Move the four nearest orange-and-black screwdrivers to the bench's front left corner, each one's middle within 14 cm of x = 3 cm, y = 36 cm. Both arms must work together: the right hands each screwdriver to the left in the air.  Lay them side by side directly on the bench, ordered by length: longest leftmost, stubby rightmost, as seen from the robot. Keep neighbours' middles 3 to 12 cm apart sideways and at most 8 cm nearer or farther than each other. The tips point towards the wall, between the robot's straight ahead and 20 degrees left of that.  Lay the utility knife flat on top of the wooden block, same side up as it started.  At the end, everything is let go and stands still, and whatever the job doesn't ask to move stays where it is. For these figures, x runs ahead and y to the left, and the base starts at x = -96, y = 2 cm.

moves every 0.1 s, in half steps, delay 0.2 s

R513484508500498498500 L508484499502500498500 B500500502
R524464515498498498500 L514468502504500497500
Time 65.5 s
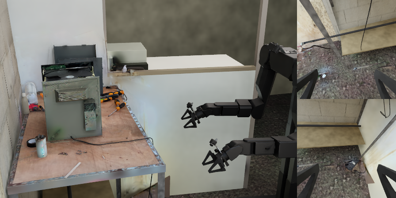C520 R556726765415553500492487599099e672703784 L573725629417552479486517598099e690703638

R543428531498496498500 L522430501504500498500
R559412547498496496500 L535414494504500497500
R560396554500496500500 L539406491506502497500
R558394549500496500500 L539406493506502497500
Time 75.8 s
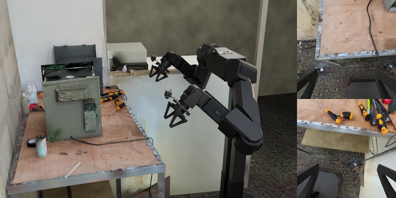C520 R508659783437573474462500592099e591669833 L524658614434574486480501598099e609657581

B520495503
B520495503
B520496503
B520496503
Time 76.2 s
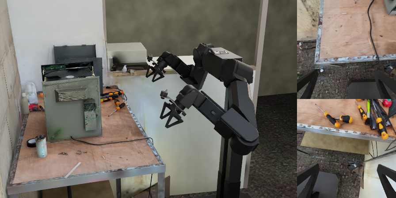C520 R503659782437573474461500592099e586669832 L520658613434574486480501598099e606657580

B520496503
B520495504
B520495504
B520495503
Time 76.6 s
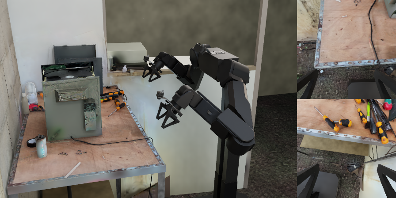C520 R497659781437573473461500592099e580669831 L515658612434574485479501598099e601657580

B520495503
B520495503
B520495503
B521495503
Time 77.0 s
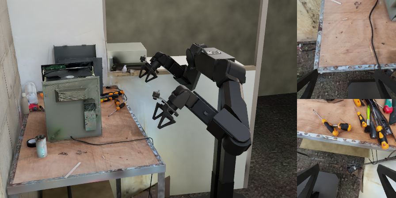C520 R492659780437573473460500592099e574669831 L511658611434574485479501598099e597657579

B521495503
B521495503
B520495503
B520495503
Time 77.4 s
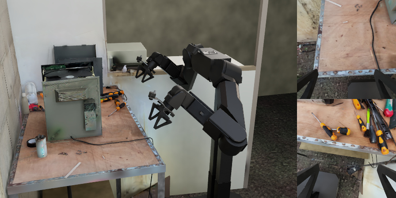C520 R486659778438573472459500591099e568669830 L506658610434574484478501598099e593657579

B520495503
B520495503
B520495503
B520495504
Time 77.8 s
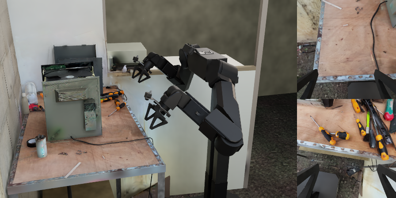C520 R481659777438573472459500591099e563669830 L503658609435574484477501597099e589657579

B520496503
B520496503
B520496503
B521495503
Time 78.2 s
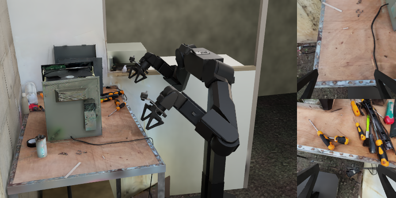C520 R475659776438573472458500591099e557669829 L498658608435574484477501597099e585657578

B521495503
B521495503
B520495503
B520495504
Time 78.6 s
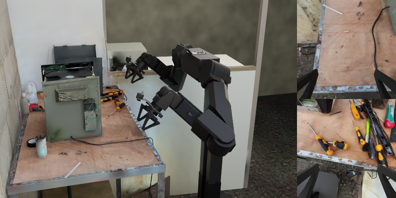C520 R470659775438573471458500591099e551669828 L493658607435574483476501597099e581657577

B515496503
B510497502
B506498501
hold
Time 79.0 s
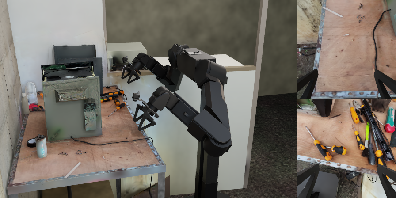C520 R465659773438573471457500590099e546669827 L489658606435574483475501597099e577657577

hold
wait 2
R499510518503500497494
R498520535504498495494
R496534557503500490484e551450534
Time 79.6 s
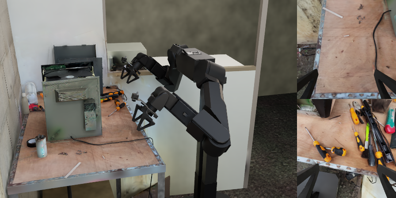C520 R464659773438573471456499590098e546669828 L489658606435574483475501597099e576657577

R494540571503502488487e553436541
R498540570511502484493
R490532568505502489488
R490534568503500490488e527444527
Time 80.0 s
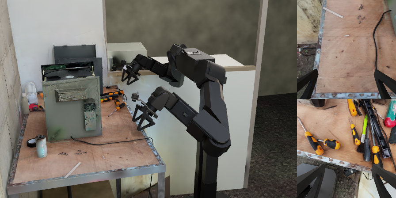C520 R464665782443577471454499589080e553662832 L489658606435574483475501597099e576657577

R492536569503504488493e526430533
R498534564510500486487
R495524553504500493487
R493522550502502492494e506460514
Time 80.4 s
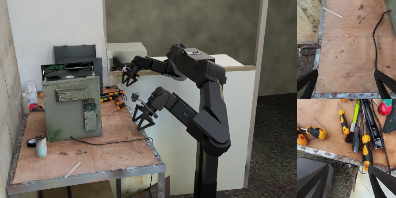C520 R463672793448581473453499588064e558653836 L489658606435574483475501597099e576657577

R496520541502502492500e503454518
R498514535506500493500
R496508526501500496494
R497508524501500496494
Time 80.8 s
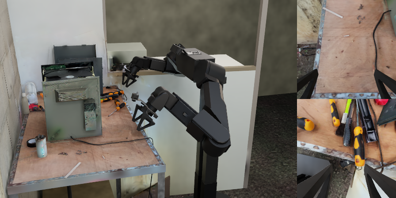C520 R462675800451583474452499588054e559647839 L489658606435574483475501597099e576657577

R498508522
R496506520e497472510
R496506520503502497500e497470510
R500508521504500495500
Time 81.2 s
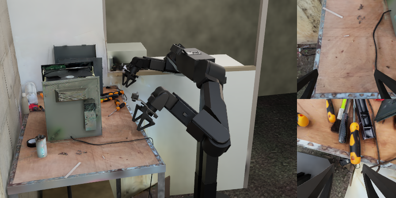C520 R462677804453584474451500587048e559646839 L489658606435574483475501597099e576657577

R496502513
R499502510
R501500504
hold
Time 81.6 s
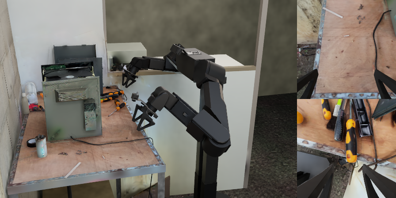C520 R462679806454585475451499587048e559643840 L489658606435574483475501597099e576657577

hold
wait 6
R486510504501492498500
R475522507501486498500
R471534506501494496500 Le505468485
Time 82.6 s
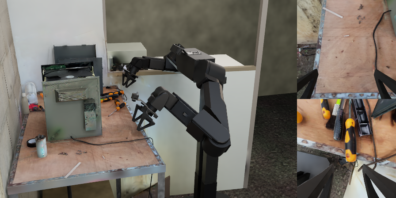C520 R462679807454585474451499587048e559643840 L489658606435574483475501597099e576656577

R480540498 Le504456480
R479544486 L504496495
R474548484
R477540485 L501500504e503462484
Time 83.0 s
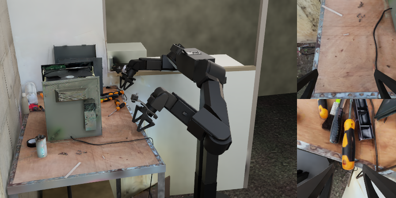C520 R457685807456585471447501585048e554640841 L489659606436575483475501597099e576652575

R482532490 Le502452480
R489516495502498501493 L506500495
R494506498502498499493 L501500496
R494500500
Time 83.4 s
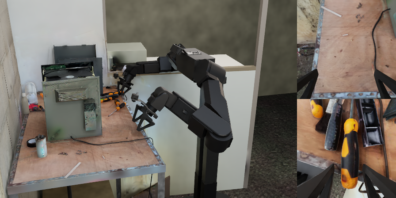C520 R454692804456585471447501585046e549641841 L489659606435574483476501597099e576648573

R494500498
R495500496
R495500494
R497500497502500501460
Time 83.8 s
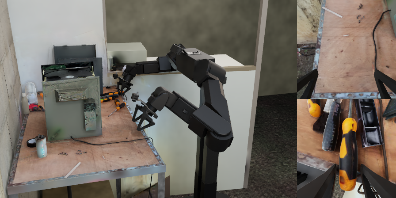C520 R454692805457586472447501585041e548641841 L489659606435574483476500597099e576647572

R498500499502500501460
R501500498502500501473
R501500498500500500474
R501500498500500500474
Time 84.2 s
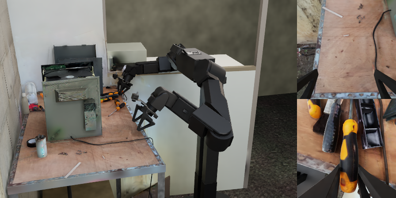C520 R453692804457586472447501585027e548641841 L489658606435574483475501597099e576647572

R515498505
R529496509501500496490
R550496523 Le501472490
R566498532 Le501464488
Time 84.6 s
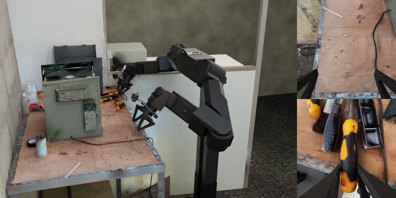C520 R454692805457586473446500584027e549641841 L489658606435574483475501597099e576646572

R547500524 L502496494
R544498526
R555494531
R549496531 Le500472492
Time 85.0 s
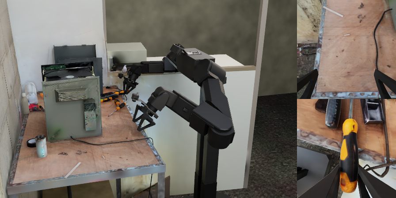C520 R463692809458587473446501584027e559642840 L489659605436574482475501597099e576642571

R539488522 Le499466489
R536470519 L503498497
R524444509498500506490 L502496507504500501500
R511430497498502506490e525494495 L499496518509502505500
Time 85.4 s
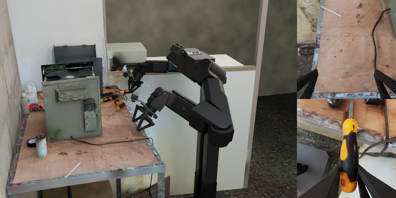C520 R471691815459587474446500584027e567642839 L489659606436575484476501597099e576640570

R500444492498500506490 L499498518507502504500
R492464477494498507490 L498496535513504506491e485496500
R492480464489500501490 L495498559523506507491e474510503
R487476444487496500490 L493490565521508508488
